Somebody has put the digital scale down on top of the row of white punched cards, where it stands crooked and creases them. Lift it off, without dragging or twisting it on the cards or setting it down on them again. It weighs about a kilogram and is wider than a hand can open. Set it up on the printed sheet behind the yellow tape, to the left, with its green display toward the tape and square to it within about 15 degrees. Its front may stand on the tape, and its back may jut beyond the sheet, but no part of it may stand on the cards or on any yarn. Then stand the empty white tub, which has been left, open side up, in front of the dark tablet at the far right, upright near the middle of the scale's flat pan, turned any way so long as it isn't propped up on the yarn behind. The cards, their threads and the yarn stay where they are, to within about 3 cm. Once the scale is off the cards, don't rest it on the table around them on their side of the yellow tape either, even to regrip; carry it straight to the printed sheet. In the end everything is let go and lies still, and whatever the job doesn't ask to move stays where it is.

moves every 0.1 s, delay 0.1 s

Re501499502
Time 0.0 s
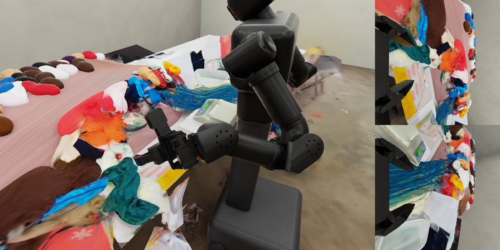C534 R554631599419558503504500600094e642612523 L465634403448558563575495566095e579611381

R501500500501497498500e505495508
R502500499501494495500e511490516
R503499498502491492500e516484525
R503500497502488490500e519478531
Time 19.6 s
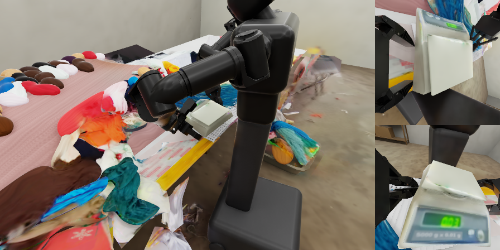C534 R546665531533574442435562543000e582565596 L512678489552572546563505422095e479579396

R489495483497502502500 L498489502504504498500
R489495483497502502500 L499490503504504499500
R489495485497502502500 L499490504503504499500
R490495486498501502500 L500489504503504498500
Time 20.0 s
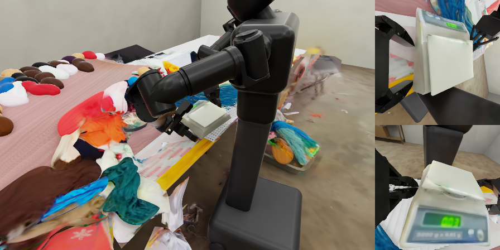C534 R543665527530574440436562546000e580566595 L508679487554572544560505420095e479578396

R490495487498501502500 L501489505504503498500
R492495489 L504490507504503498500
R492495489497501502500 L505490507503503498500
R492495489498501502500 L504491506503503499500
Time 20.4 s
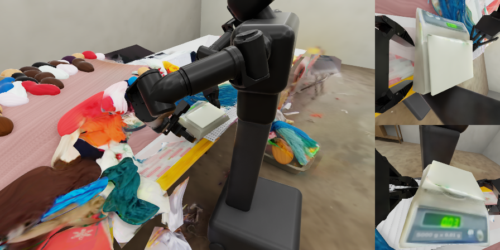C534 R542665525529574439437562547000e579567595 L505679485555572543558505419095e479578396

R491496489 L504490507504503499500
R491495489498500502500 L504490507504503498500
R492495489497501502500 L505490507504503498500
R492495490498501502500 L505490507503502498500
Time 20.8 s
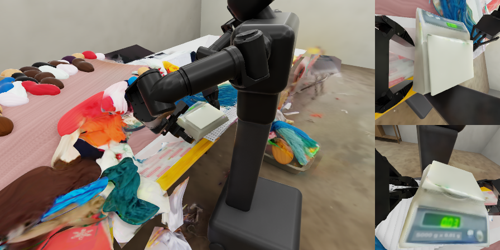C534 R541666523527574439438562548000e578568594 L503679484555572542556505418095e479578396

R492495490 L506490507503502498500
R492495490498500502500 L505490507504503498500
R492495490497501502500 L505490508504503498500
R492495490497501502500 L505491508503502498500
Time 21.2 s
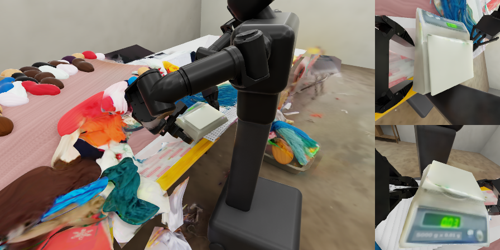C534 R540666522527574439438562548000e578568594 L502679483556572541555505417095e479578396

R491495490498501502500 L505491507503502498500
R491495490 L505490507504503498500
R492495490 L505490508504503498500
R492495490498501502500 L506490508504503499500
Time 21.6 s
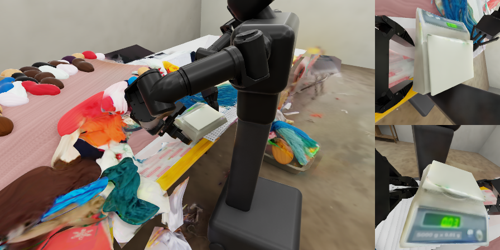C534 R539666520526574438439562549000e577569594 L501679482556572540554504416095e479578396

R492495491498501502500 L506490509504502499500
R492495493498500502500 L507490509504502498500
R492494494498500502500 L508489510504502498500
R493494494498500502500 L509489510504502498500
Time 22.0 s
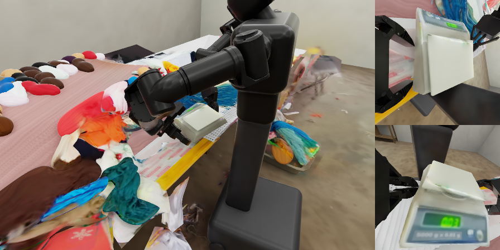C534 R539666520525574438439562550000e577569594 L500679481556572540554505416095e478578396

R494494494498500502500 L509490510503501498500
R494494494498500502500 L509490510503501498500
R493494494498500502500 L509489510504502498500
R493494494498500502500 L509489510504502498500
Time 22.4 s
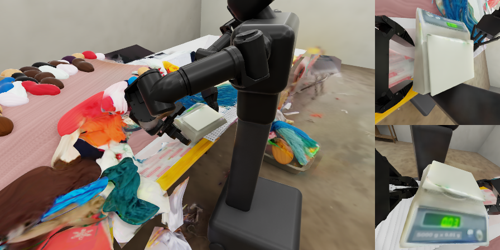C534 R539666520525574438439562550000e577569594 L500680481556573540554504416095e478578396

R493494494498500502500 L509489510504502498500
R493494494498500502500 L509489510504502498500
R493494494498500502500 L509489510504502498500
R493494494498500502500 L509489510504502498500
R493494494498500502500 L509489510504501498500
R493494494498500502500 L509490510504501498500
R490495489498501502500 L504490507504503498500
R487496483498502503500 L500491503503505498500
R486496481498503503500 L498492502503505498500
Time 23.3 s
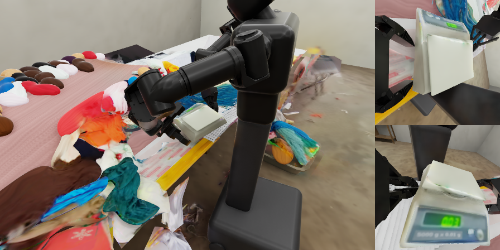C534 R538666518524574437440562550000e576570593 L499679481557572539553505415095e479578397

R486495481497503502500 L498492502504505498500
R486495484497502502500 L500492504504504498500
R486496484498503503500 L500493504504504498500
R485496482498504503500 L500493503504505498500
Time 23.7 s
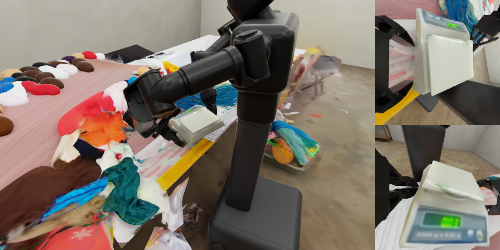C534 R536667514521574436442562553000e574572592 L495680478559572537549504413095e478579398

R485495480498503503500 L499493502503505498500
R484495481498503503500 L499494502503505499500
R483495482498503503500 L499493503504505499500
R483495481497504503500 L499493502504505498500
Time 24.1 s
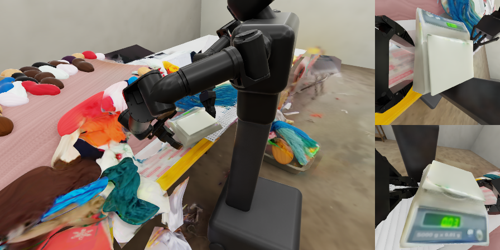C534 R533668509518574436444562555000e572574591 L491681474560573534545504411095e478580399

R483495481497504503500 L499494502504505498500
R484495484498503503500 L502494504504504498500
R483496484498503503500 L502495504503504498500
R483496483498504503500 L500495503503505499500
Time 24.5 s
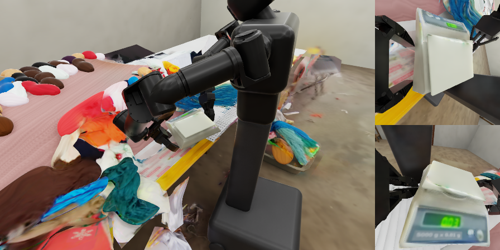C534 R531669504516574434446562557000e569576589 L487681471561573531541505409095e478581401

R482496482498504503500 L499495502503505499500
R481495481498504503500 L499496502503505499500
R481496481498504503500 L500497501503505499500
R481496482498504503500 L500497501503505499500
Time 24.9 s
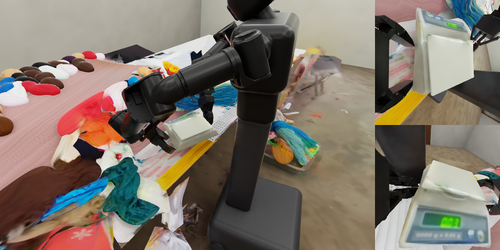C534 R529670499513574434449562560000e567578588 L484682468562574528537504407095e479583404

R480495481498505503500 L499496501503505499500
R482495486498504504500 L502496504503504499500
R482495486498503504500 L502496504503504499500
R482496484499504503500 L501497503503504500500
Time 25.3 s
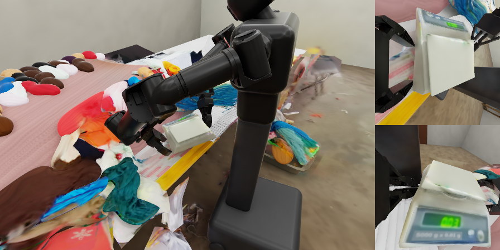C534 R527671494511574434452562562000e565581586 L480683465562575525533504406095e479585406

R480496481498505503500 L499498500503505501500
R480496481498505503500 L499498500503505501500
R481496482498505503500 L499497501502505501500
R480495482498504504500 L499498501502505501500
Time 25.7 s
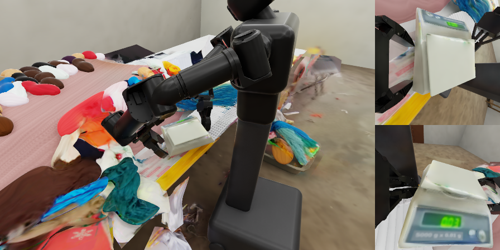C534 R525673489508574434455562564000e563583583 L477684462560577522529505404095e479586408

R480496483498505504500 L499498501502505501500
R482495487498504503500 L502497503503503500500
R482495487498504503500 L503497503503503500500
R481495485499504503500 L501498502503504501500
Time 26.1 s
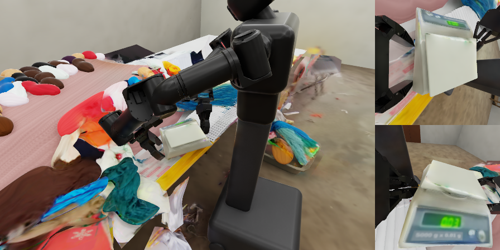C534 R523674484505574433457562565000e561586581 L474685459558579519525504403095e479586410

R480495482498505503500 L499499500502505501500
R480496483498505503500 L498499501502505501500
R480496483498505503500 L499499501502505501500
R481496483498505503500 L499499500502505501500
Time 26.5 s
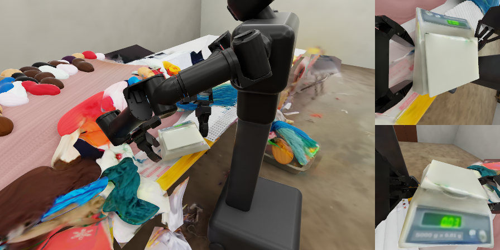C534 R520675479503574433460562567000e560589579 L470686456555582515521504402095e479587412

R481496484498505503500 L499499500502504501500
R482495488499504503500 L502499503503503501500
R482494488499504503500 L502499503503503501500
R482494488498504503500 L501498503502504501500e500502506
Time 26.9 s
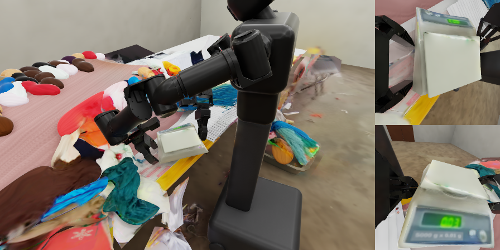C534 R519677474500575433462562569000e558591576 L467687453552584513518504402095e479588413

R482495487498504503500 L501498503502504500500
R482496490499504503500 L502498505503504500500
R483495490499504503500 L502499504503503500500
R483494490498503503500 L503499504502503500500
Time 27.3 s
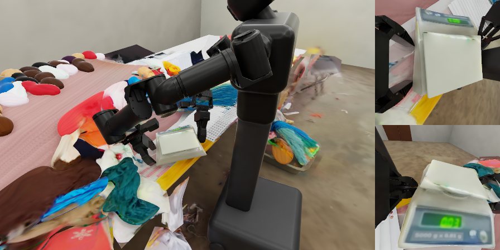C534 R517678471498575433464562570000e557593574 L465688451550586511514504401095e479588415

R483494491498503503500 L504499504502503500500e499498500
R483494492498503503500 L504498505503502500500
R484495495499503503500 L504498506502502502500
R485496496499503503500 L504498508502502504500
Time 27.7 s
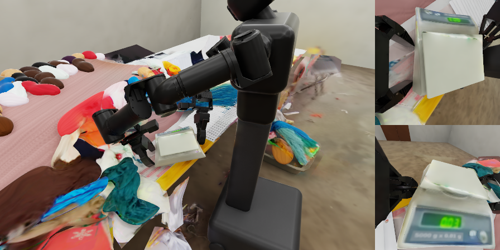C534 R516678469497574433465562570000e557594572 L464689450548587510513504401095e479587414

R487496497498502503500 L506496509502502504500
R487497497498502502500 L508496508502502504500
R487497497498502502500 L508497508502502504500
R488498496 L509496509502502503500
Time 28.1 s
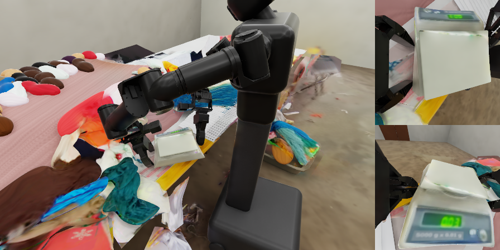C534 R515679469497574433465562570000e557595572 L462689449539592509512504401095e477580405

R488498497 L509497509502502503500
R488497497 L509498508502502503500
R488497496 L509498508501501503500
R488497496 L509498507501501503500
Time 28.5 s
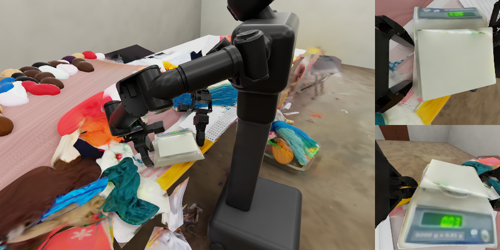C534 R515681469497574433466562570000e557595571 L461690449531595508512504401095e477576400

R489497495 L509497508502502503500
R489497495 L509498508502502504500
R489496496499501502500 L510498508
R489494496 L511497508
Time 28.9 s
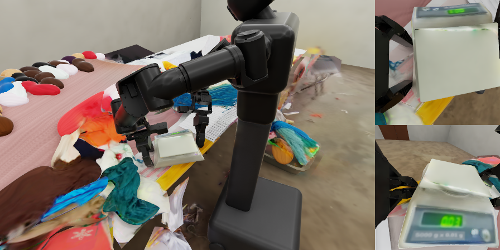C534 R515683469497574433466562571000e557596571 L460690449523597506511504401095e477574396

R488492496 L510497508502502498500
R488492496498501502500 L510497508502501498500
R488492496498501502500 L511497507502501497500
R488491496498501503500 L511498507502501497500
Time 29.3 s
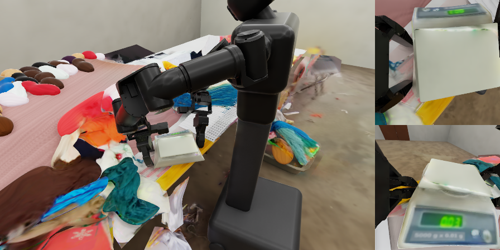C534 R515683469497575433466562571000e556596570 L460690449522597506511504401095e477574395

R488491496498501503500 L511498508502502497500
R488491496498501503500 L511498508502502497500
R488492497499501502500 L511498507502501497500
R488492497499501502500 L511498507502501497500
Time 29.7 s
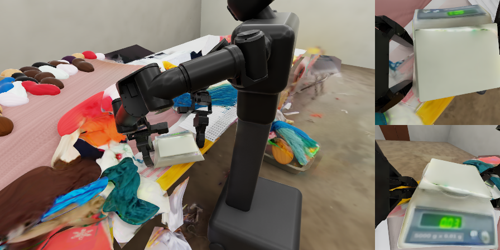C534 R516683469498574433466562570000e556596570 L460690449522597506511504401095e477574395

R488492497499501503500 L511498507502501497500
R488492497498502503500 L511498507502501497500
R488492497498502503500 L511498507502501497500
R488493496498502503500 L511498507502502497500
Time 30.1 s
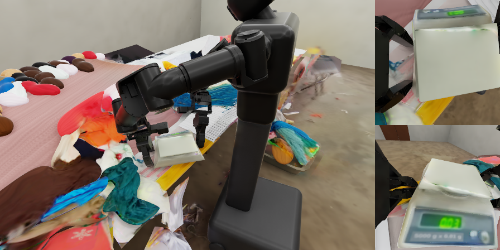C534 R516683469498574433466562571000e556596570 L460690449523597506511504401095e477574395

R488493496498501503500 L511498507502502497500
R488492497498501502500 L511498507502502497500
R488492497 L511498507502501498500
R488492497499501503500 L511498507502501498500
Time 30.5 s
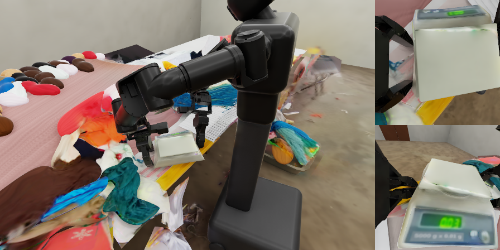C534 R516683469498574433466562570000e556596570 L460690449523597506511504401095e477574396

R488492496499501503500 L511498507502502497500
R488492496499502503500 L511497508502502497500
R488492497499502503500 L511498507502502497500
R488492497498502502500 L511498507502501497500
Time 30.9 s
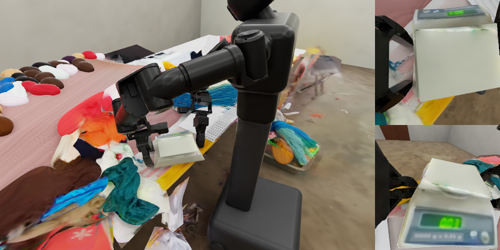C534 R516683468497575433466562571000e556596570 L460690449522597506511504401095e477574395

R487493497498501502500 L511498507502501497500
R487493497498501503500 L511498507502501497500
R487492497499501503500 L511498507502501497500
R488492497499502503500 L511498507502501497500
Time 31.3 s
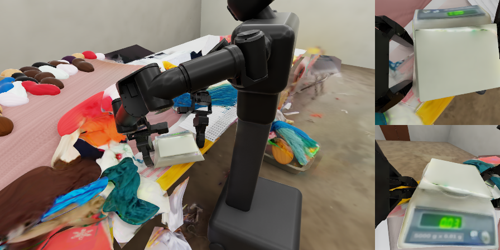C534 R516683469498574433466562570000e556596570 L460690449523597506511504401095e477574395

R487492497498502503500 L511498507502502497500
R487492496498502503500 L511498507502502498500
R488492497498501502500 L511498507502501498500
R488492497498501502500 L511498507502501497500
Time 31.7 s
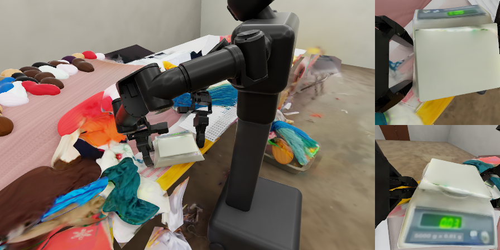C534 R516683468497574433466562570000e556596570 L460690449522597506511504401095e477574395

R487492497499502503500 L511497508502502497500
R488492497499502503500 L511498508502502497500
R488492496498501503500 L511498507502502497500
R488492496498501502500 L511498507502502497500
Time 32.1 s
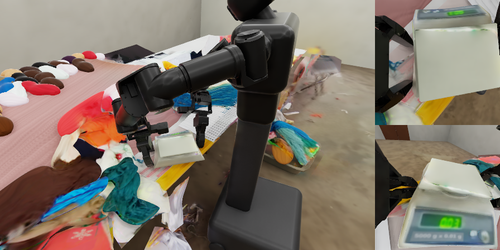C534 R516683469497575433466562571000e556596570 L460690449522597506511504401095e477574395

R488492497498502502500 L511498507502501497500
R488492497499502503500 L511498507502501497500
R488492497499501503500 L511498507502501497500
R488492496498501503500 L511498507502502498500
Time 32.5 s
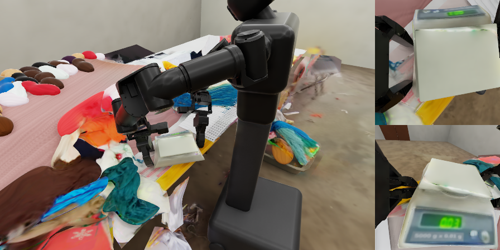C534 R516683469497575434466562571000e556596570 L460690449523597507512504401095e477574395

R488492496498501502500 L511498507502502498500
R488492497498502502500 L511498507502502497500
R487493497499502503500 L510498507502501497500
R487493497499502503500 L510498507502501497500
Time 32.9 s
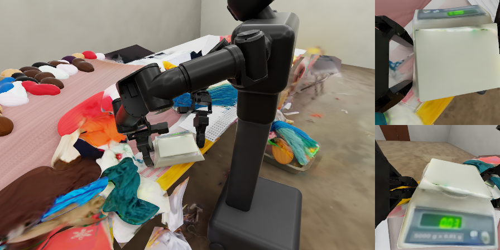C534 R516683468498574433466562570000e556596570 L460690449522597506511504401095e477574395

R487492497498501503500 L511498507502501497500
R488492497498501503500 L511498507502502497500
R488492497498502502500 L511498507502502497500
R488492497499502502500 L511498507502501497500
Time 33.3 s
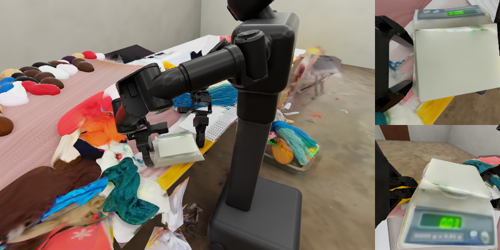C534 R516683468498574433466562570000e556596570 L460690449523597506511504401095e477574395

R487493497499502503500 L511498507502501498500
R487493497499501503500 L511498507502501498500
R488492497498501503500 L511498507502502497500
R488492496498501503500 L511498508502502497500
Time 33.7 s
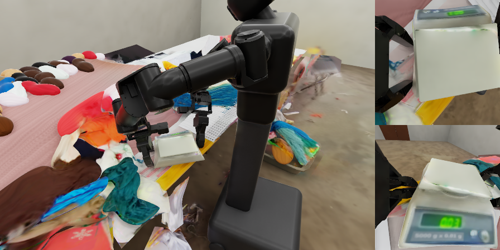C534 R516683469497575433466562571000e556596570 L460690449522597507512504401095e478574395

R488492497498502503500 L511498508502502497500
R487492497498502502500 L511498507502501497500
R487493497499502502500 L511498507502501497500
R488493497499501503500 L511498507502501497500
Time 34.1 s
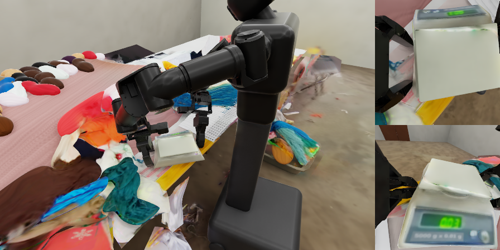C534 R516683468497574433466562570000e556596570 L460690449522597506511504401095e477574395

R488492497498501503500 L511498507502502497500
R488492497498501503500 L511498507502502497500
R487492497499502503500 L511498507502501497500
R487492498499502503500 L511498507502501498500
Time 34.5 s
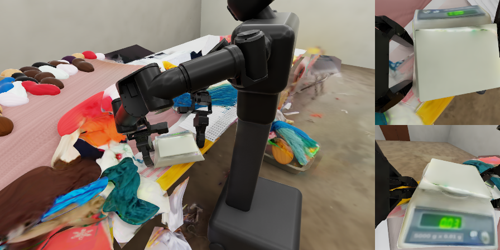C534 R516683468498574433466562570000e556596570 L460690449523597506511504401095e477574395

R487492497498502502500 L511498507502501498500
R487492497498501502500 L511498507502502497500
R487492497498501503500 L510498508502502497500
R487492497499501503500 L511498508502502497500
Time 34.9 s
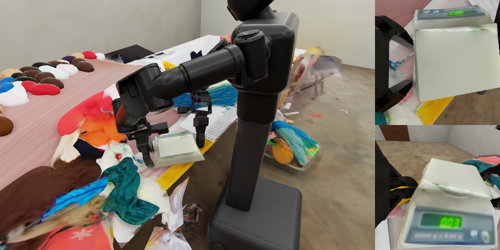C534 R516683468498574433466562570000e556596570 L460690449522597506511504401095e477574395

R488492497499502503500 L511498507502501497500
R488492497499502503500 L511498507502501497500
R488492497498501503500 L511498507502501497500
R488493497498501502500 L511498507502501497500
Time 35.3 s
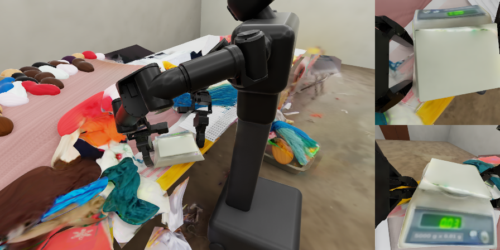C534 R516683468497575433466562571000e556596570 L460690449522597506511504401095e477574395

R488493497498502502500 L511498507502501497500
R488492497499502503500 L511498507502502497500
R488492497499502503500 L511498507502502497500
R488492497498501502500 L511498507502501497500
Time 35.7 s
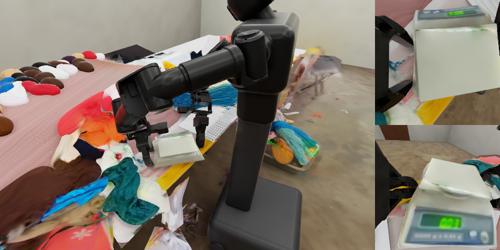C534 R516683468497575433466562571000e556596570 L460690449523597506511504401095e477574395

R487493497498501502500 L511498507502501498500
R487493497499501503500 L511498507502501498500
R488492497499502503500 L511498507502502497500
R488492497498502503500 L511498508502502497500
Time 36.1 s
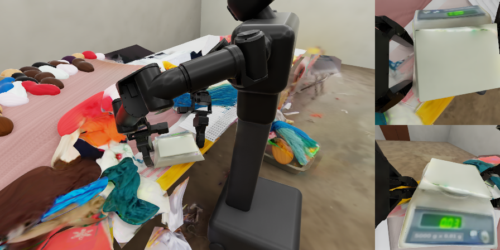C534 R516683468498575433466562571000e556596570 L460690449522597506512504401095e477574395

R487492497498502503500 L511498508502502497500
R488493497498501502500 L511498507502501497500
R488493497499501502500 L511498507502501497500
R488493497499502503500 L511498507502501497500
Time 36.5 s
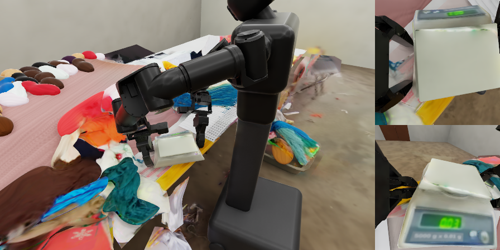C534 R516683468498574433466562570000e556596570 L460690449522597506511504401095e477574395

R488492497499502503500 L511498507502502497500
R488492497498501503500 L511498507502502497500
R488492497498501502500 L511498507502501497500
R488492497498501502500 L511498507502501497500
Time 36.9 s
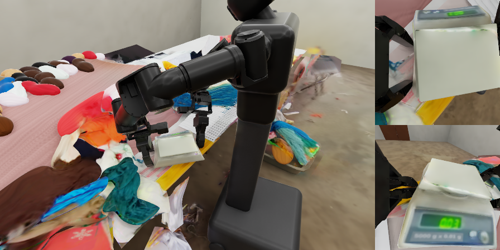C534 R516683468497574433466562570000e556596570 L460690449523597506511504401095e477574396

R488493497499501503500 L511498507502501498500
R488492497499501503500 L511498507502502498500
R488492497499502503500 L511498507502502497500
R487492497498502503500 L511498507502502497500
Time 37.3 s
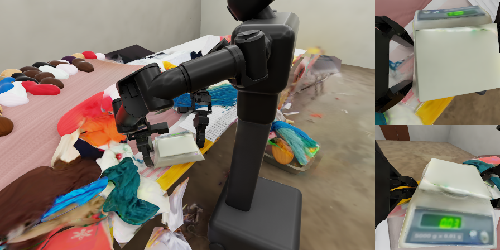C534 R516683468498574433466562571000e556596570 L460690449522597507512504401095e477574395

R487492497498502502500 L511498507502501497500
R488493497498501502500 L511498507502501497500
R487493497499501503500 L511498507502502497500
R487493497499501503500 L511498507502502497500
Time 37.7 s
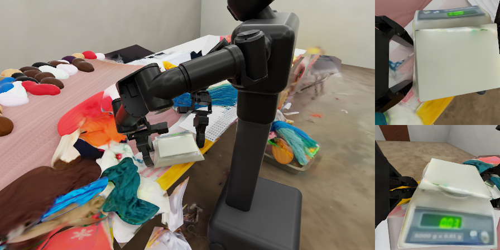C534 R516683468498574433466562570000e556596570 L460690449523597507511504401095e477574395

R488492497499502503500 L511498507502501497500
R488492498499502503500 L511498507502501497500
R488492497498502503500 L511498507502501497500
R488493497498501502500 L511498507502502498500
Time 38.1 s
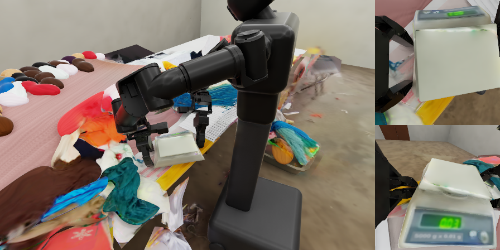C534 R516683468497575433466562571000e556596570 L460690449523597507511504401095e477574395

R488493497498501502500 L511498507502502498500
R490494498 L509498506501501498500
R492496499500501502500 L506499504
R496498500500501501500 L502499502501500499500
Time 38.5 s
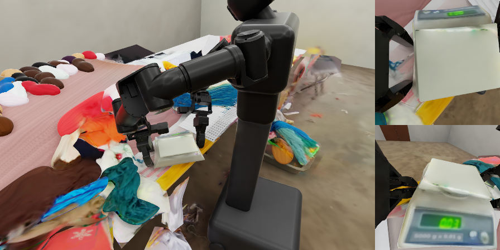C534 R516683468498574433466562570000e556596570 L460690449522597506511504401095e477574395

R500500500500500500500 L499499500500500500500
R503499501 L498499499
R506499502 L496498499
R507494502 L494494499
